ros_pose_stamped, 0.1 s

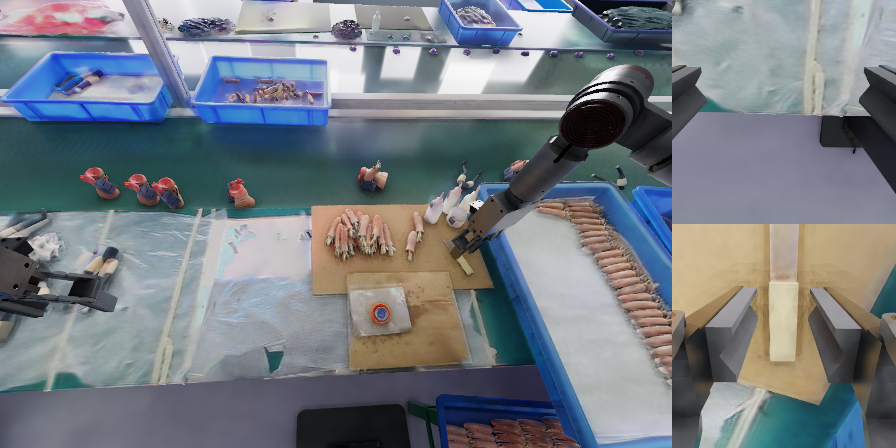R 468 -215 18, 1 0 -100, 34 -94 0, 30. L 328 462 151, 3 -2 -100, 3 -100 3, 82. Camera 205 115 563, 53 -6 -85, -5 -100 4
right_pose: {position: {x: 0.4683, y: -0.2153, z: 0.0177}, orientation: {x: 0.985, y: 0.172, z: 0.005, w: 0.000}}
right_gripper: {position: 0.0298}
left_pose: {position: {x: 0.3278, y: 0.4616, z: 0.1506}, orientation: {x: 1.000, y: 0.016, z: 0.015, w: 0.013}}
left_gripper: {position: 0.0819}

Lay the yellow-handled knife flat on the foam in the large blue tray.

right_pose: {position: {x: 0.4675, y: -0.2164, z: 0.0064}, orientation: {x: 0.985, y: 0.174, z: 0.000, w: 0.000}}
right_gripper: {position: 0.0313}
